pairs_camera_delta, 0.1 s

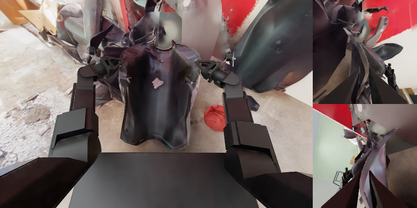R 198 -189 592, -67 -62 42, 36 22 91, 20. L -172 -204 609, 71 -51 48, 46 -19 -87, 21. Base. Camera 751, 0 -50 -86

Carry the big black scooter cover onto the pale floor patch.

R: position x=+1 y=-8 z=-5 rotation rx=+0.6 ry=+0.0 rz=-0.2 grip=-20 | L: position x=+7 y=-5 z=-4 rotation rx=+0.8 ry=-0.2 rz=+0.7 grip=-21 | base forward=+0 left=+0 turn_left=+0.0
